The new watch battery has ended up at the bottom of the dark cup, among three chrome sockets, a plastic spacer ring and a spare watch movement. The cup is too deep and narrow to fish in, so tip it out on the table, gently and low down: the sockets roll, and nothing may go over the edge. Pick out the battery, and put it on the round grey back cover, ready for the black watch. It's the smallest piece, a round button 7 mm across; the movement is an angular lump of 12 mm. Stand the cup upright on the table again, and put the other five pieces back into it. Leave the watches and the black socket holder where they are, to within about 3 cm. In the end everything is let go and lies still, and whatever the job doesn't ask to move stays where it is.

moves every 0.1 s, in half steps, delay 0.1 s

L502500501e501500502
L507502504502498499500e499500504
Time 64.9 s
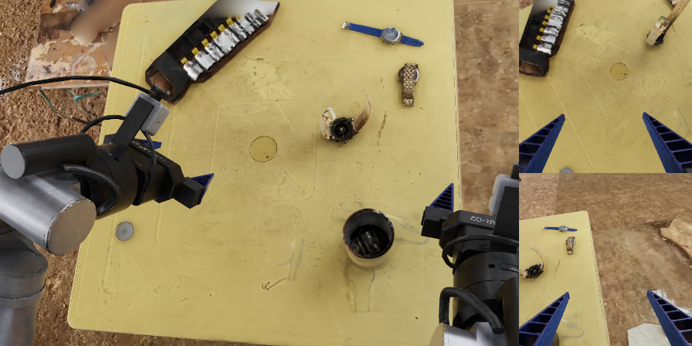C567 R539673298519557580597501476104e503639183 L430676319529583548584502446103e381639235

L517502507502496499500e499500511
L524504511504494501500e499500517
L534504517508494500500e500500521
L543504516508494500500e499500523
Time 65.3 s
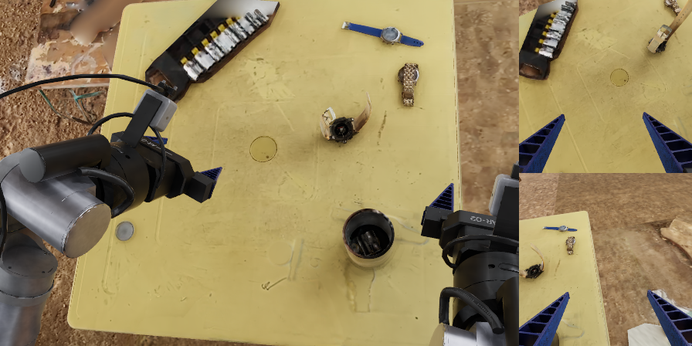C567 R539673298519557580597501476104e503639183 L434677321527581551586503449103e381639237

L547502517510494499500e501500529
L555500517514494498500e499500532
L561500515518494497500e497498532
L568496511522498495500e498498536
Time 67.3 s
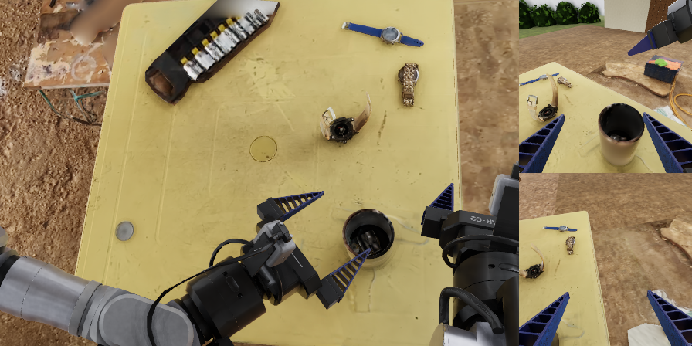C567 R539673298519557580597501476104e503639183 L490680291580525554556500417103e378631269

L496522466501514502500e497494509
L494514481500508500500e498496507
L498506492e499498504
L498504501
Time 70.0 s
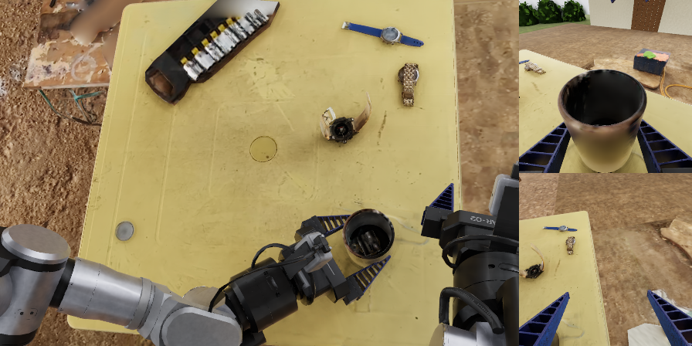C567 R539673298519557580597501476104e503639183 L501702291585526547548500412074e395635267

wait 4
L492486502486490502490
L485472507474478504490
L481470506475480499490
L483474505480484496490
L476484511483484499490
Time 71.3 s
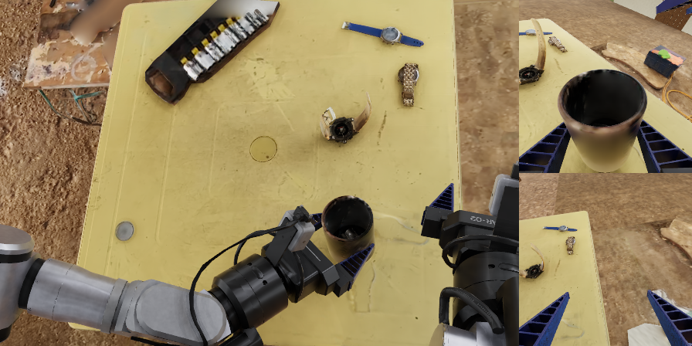C567 R539673298519557580597501476104e503639183 L492698293573541554565480427074e385634267

L476488510488490502490
L478488509487490500490
L478488509489492499490
L475490508489492499490
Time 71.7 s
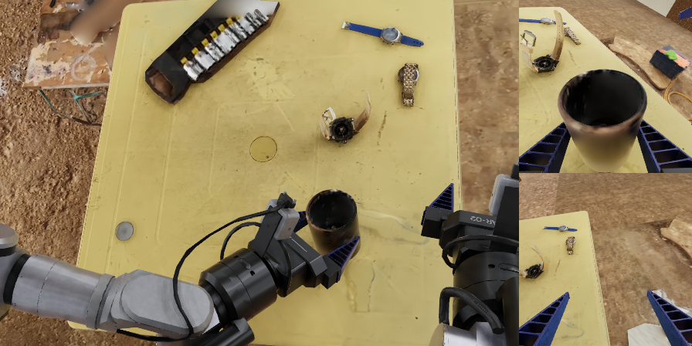C567 R539673298519557580597501476104e503639183 L487697295569547555571475434074e381632269

L473490508489490499490
L475490508490490501490
L475490508490490501490
L487490506494494500490
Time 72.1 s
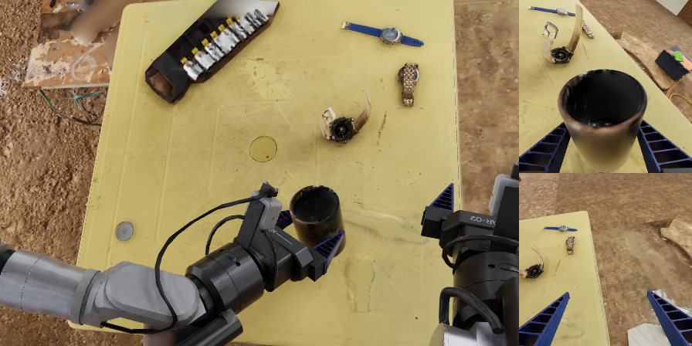C567 R539673298519557580597501476104e503639183 L481696297564552556575470442074e377630270

L485492505494494500490
L478492505489492499490
L473492506487490500490
L475492506487490500490
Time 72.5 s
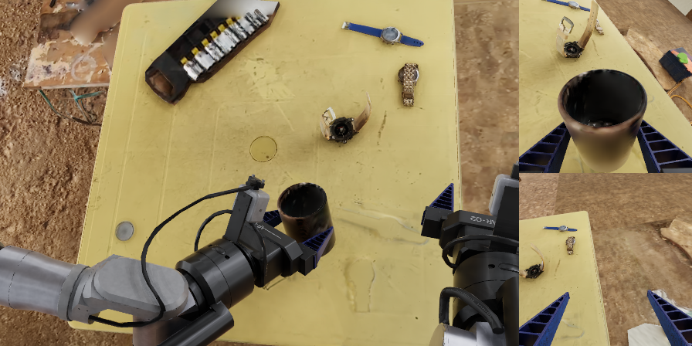C567 R539673298519557580597501476104e503639183 L476696297561557556579466448074e373629271

L478492505489490499490
L476492503489490499490
L473492502487490500490
L474492504486488502490
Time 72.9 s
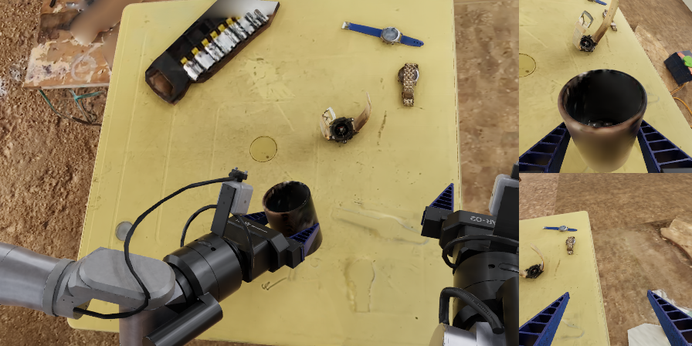C567 R539673298519557580597501476104e503639183 L470695298556562554582463458074e370627271

L476492503485488500490
L484490503491494499490
L482494501492492500490
L477496499487488500490
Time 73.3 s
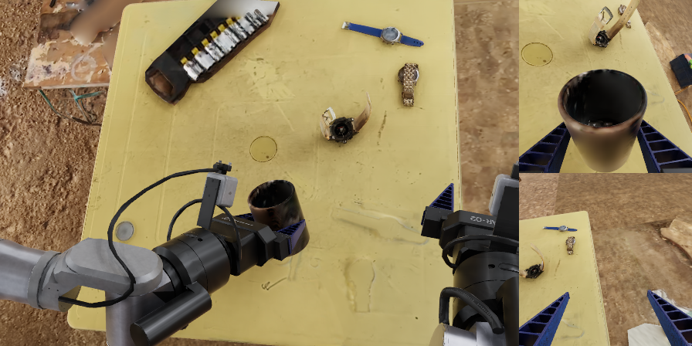C567 R539673298519557580597501476104e503639183 L465695298552568552586460467074e367625273

L475494499485488500490
L475494499485488500490
L477494499485488500490
L474496497484486501490
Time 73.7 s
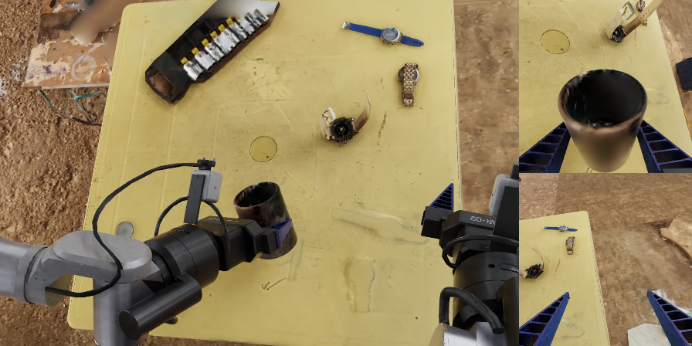C567 R539673298519557580597501476104e503639183 L460695298546574549588458480074e364622273

L474494497484486501490
L480494498487490500490
L480496498487488500490
L475498495484486501490
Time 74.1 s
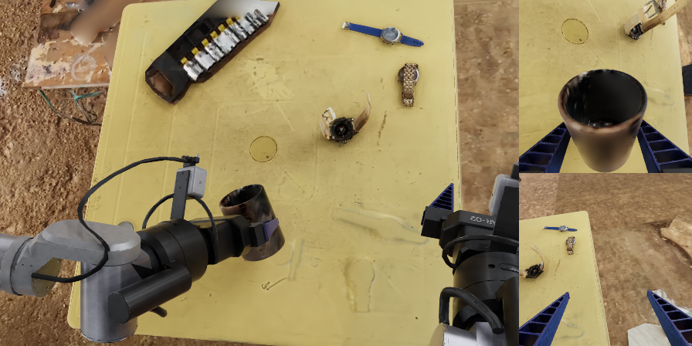C567 R539673298519557580597501476104e503639183 L454695297541580544590457494074e362620274

L473498494482486501490
L485496498490490501490
L485498498488490502490
L479500492481484500490
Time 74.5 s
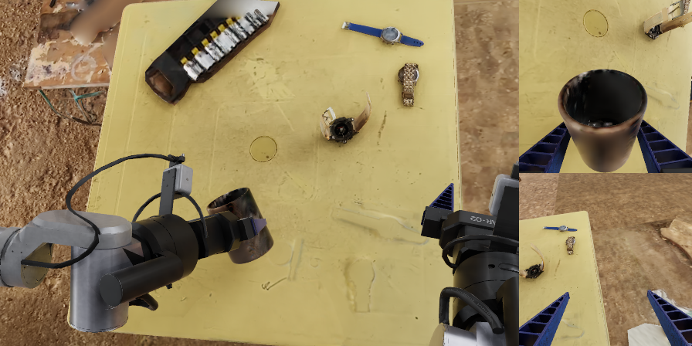C567 R539673298519557580597501476104e503639183 L449696295536585538591459507074e360618275

L477498499484484501490
L477500494480484502490
L477502492477482501490
L484500501484486501490
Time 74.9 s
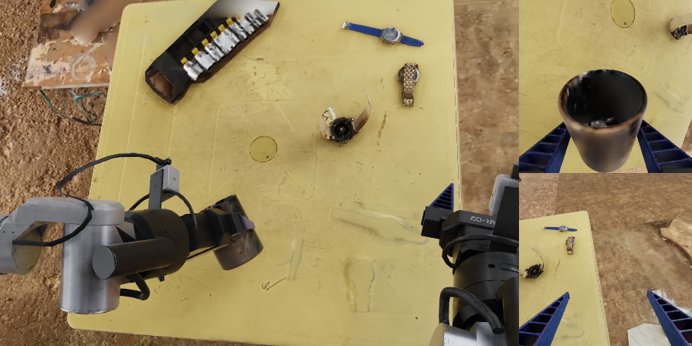C567 R539673298519557580597501476104e503639183 L444697293531591528589462525074e358615276

L480504498480482502490
L477504494475478501490
L486502502486486502490
L488504502484486503490
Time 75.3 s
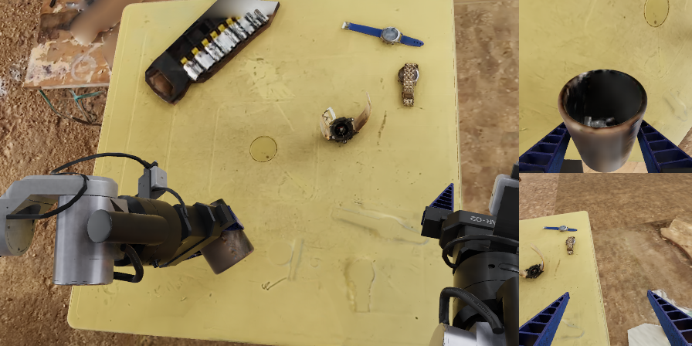C567 R539673298519557580597501476104e503639183 L440698291526595517585469542074e357613278

L486506494473480502490
L484508501471476502490
L485510505473474502490
L489512504471474502490
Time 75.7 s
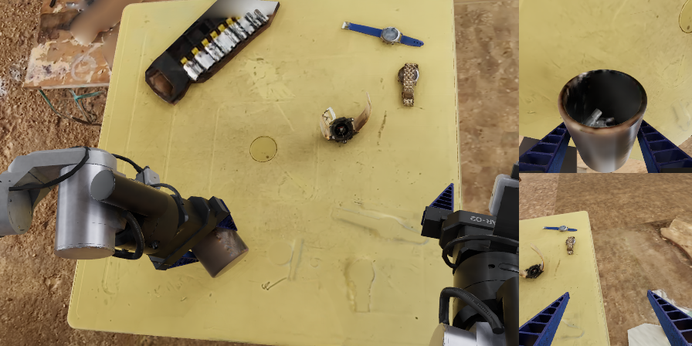C567 R539673298519557580597501476104e503639183 L437700289523597502578480559074e357612280

L490514501471476502490
L495516504471476502490
L497518503471476502490
L500504506474486491490
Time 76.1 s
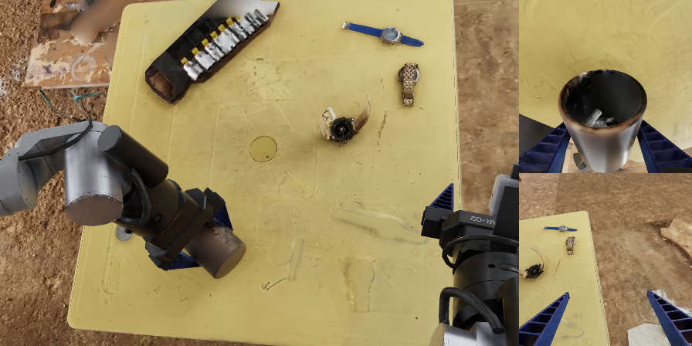C567 R539673298519557580597501476104e503639183 L435703288523596484566497575074e359612281

L500492506476496476490
L500490506480498475490
L501490502483496480490
L511490495486498481490
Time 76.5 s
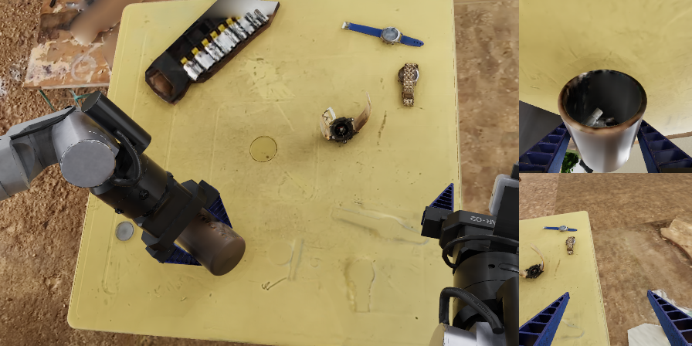C567 R539673298519557580597501476104e503639183 L435702289537588469564500577074e358613280

L514492490487500485490
L515494487488500489490
L515494489491498490490
L510496493494500494490
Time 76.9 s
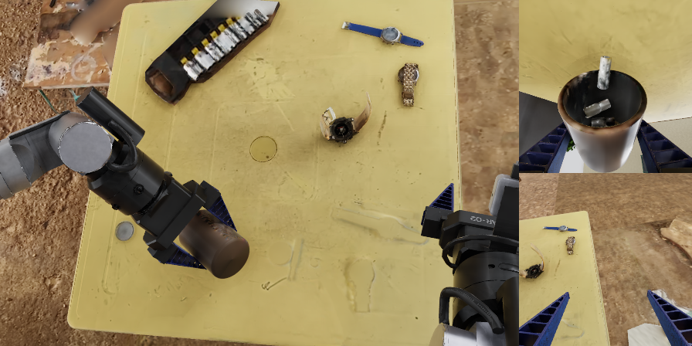C567 R539673298519557580597501476104e503639183 L438701286546581462563500578074e359615278

L510496493496500493490
L512494492495500491490
L512494490493500492490
L510494493494500494490
